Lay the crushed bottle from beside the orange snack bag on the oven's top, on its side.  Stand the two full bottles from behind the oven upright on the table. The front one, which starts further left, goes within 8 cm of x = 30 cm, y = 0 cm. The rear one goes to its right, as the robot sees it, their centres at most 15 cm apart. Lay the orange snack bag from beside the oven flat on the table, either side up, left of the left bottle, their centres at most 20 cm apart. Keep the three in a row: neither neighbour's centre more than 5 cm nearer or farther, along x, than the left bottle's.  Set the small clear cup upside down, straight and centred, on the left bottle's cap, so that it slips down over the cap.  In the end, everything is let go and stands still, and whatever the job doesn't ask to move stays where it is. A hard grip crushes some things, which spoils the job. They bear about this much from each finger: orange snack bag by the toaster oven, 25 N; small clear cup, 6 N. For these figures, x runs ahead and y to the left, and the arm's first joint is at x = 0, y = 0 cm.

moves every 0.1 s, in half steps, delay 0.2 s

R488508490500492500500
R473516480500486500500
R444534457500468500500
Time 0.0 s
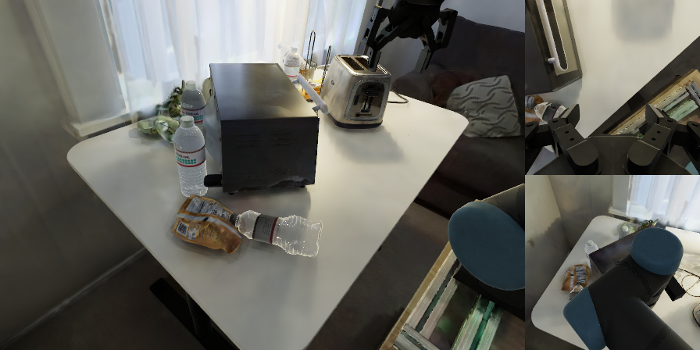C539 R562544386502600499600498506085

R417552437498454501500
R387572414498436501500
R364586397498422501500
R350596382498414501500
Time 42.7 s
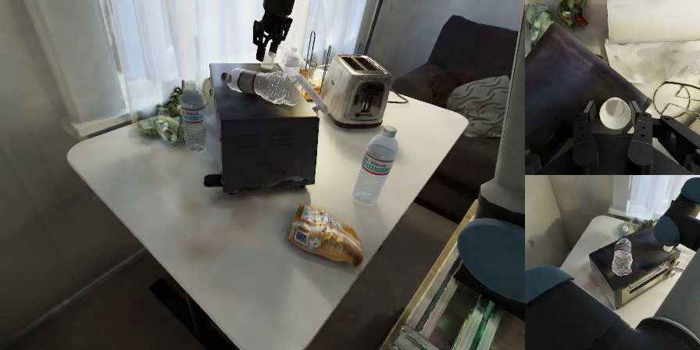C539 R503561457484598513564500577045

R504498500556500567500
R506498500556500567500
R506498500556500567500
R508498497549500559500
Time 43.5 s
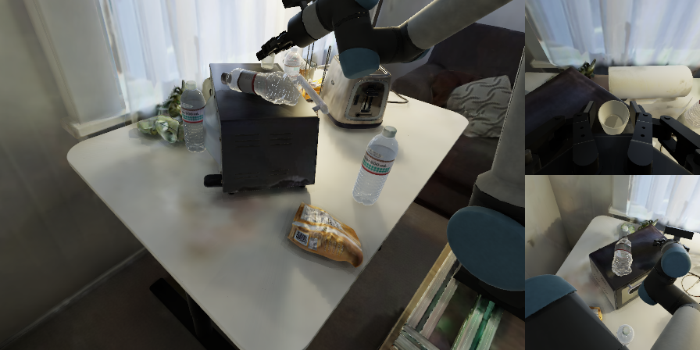C539 R503560457437558552564500577045

R506510500508500510500
R506510500504500505500
R505510502
R505510502
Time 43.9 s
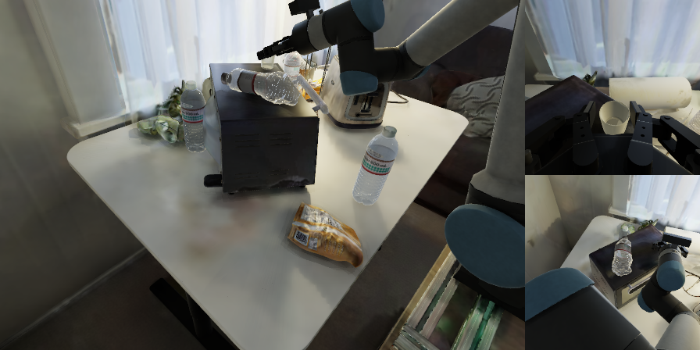C539 R503559457432547556563500577045

R505510502
R503508501
R503504501
hold
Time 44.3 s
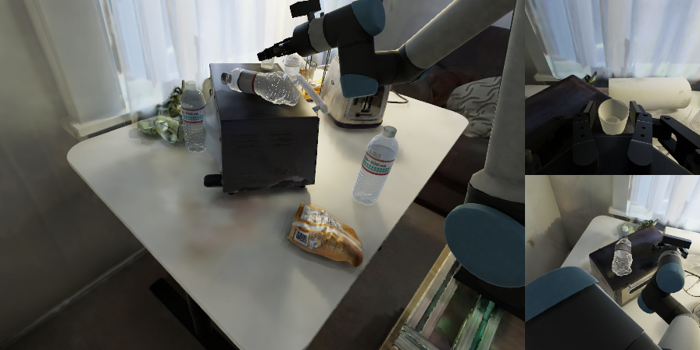C539 R503560457432546556563500577045

hold
hold
hold
hold
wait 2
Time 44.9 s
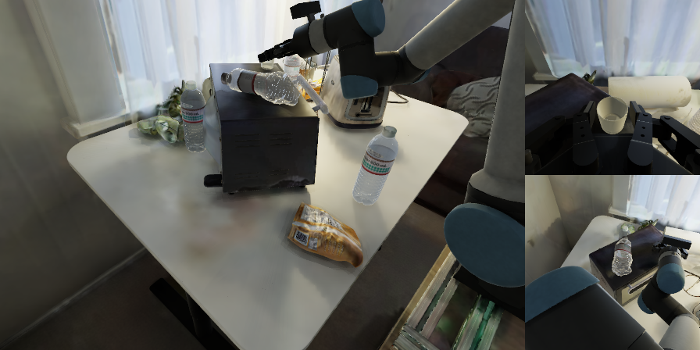C539 R504561457432547556563500577045

R500496500
R500496500500500500492
R498496501500500500492
R498496501500500500492
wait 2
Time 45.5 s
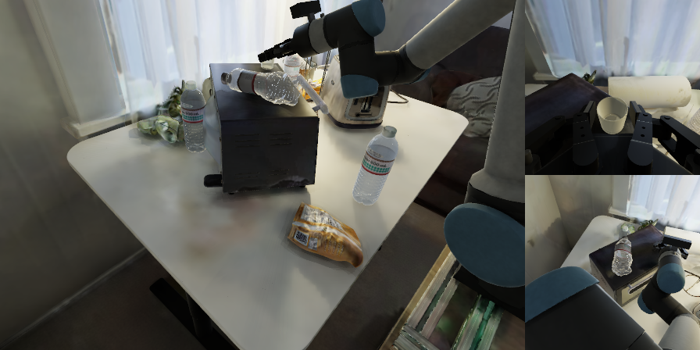C539 R504561457432547556564500577041

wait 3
R507490491
R515478484
R522470479489500500500
R527468475480500497500
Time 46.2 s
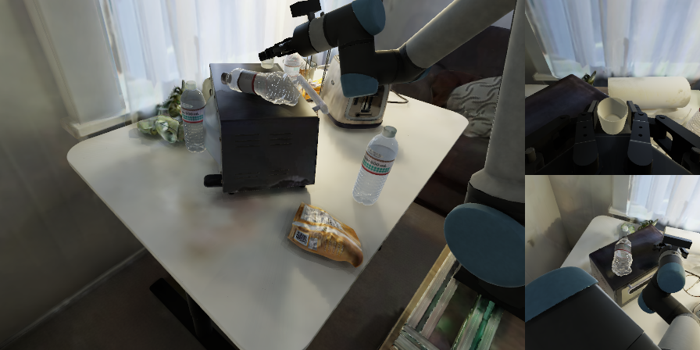C539 R504560457432547556564500577037

R539466462456500495500
R550466450435500490500
R561470435417502488500
R568474424403502486500
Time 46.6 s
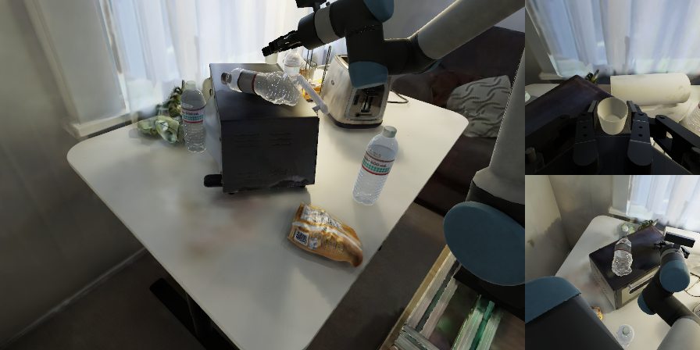C539 R507556454432552552563505577037

R574480411396502485500
R577486403393502486500
R581490396388502486500
R581494391388502486500
